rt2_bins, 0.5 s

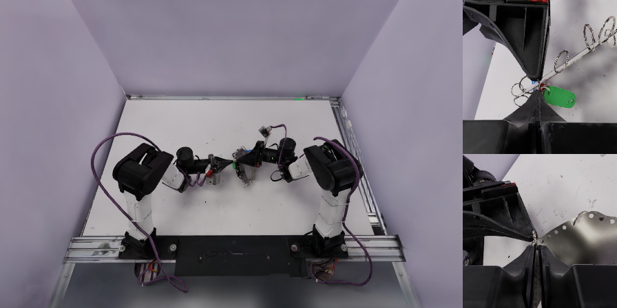R 328 -33 89, 27 96 -9, 65 -25 -72, 2. L 315 10 86, 9 -99 -6, -69 -2 -73, 0. Camera -110 11 854, 52 -1 -86, -1 -100 0

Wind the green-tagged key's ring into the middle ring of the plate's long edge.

0 128 128 128 128 128 128 255 129 132 133 126 123 128 255
